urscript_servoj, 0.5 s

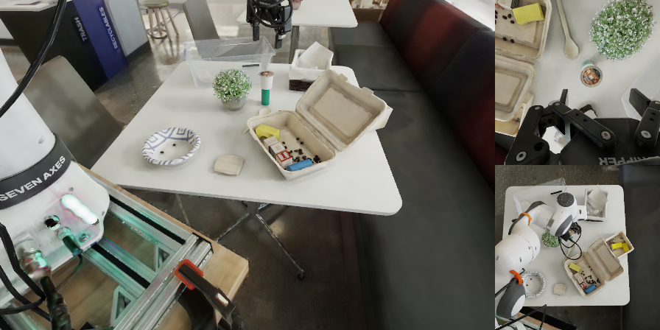R joints 5 26 -12 -110 7 135 8, 626 -61 194, 1 0 -100, 31 95 0, 87. Camera -38 -400 441, 60 38 -70, 52 -86 -2
servoj([0.0940, 0.4469, -0.2053, -1.9129, 0.1152, 2.3582, 0.1412])
rq_move(0)

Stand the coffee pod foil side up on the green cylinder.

halt
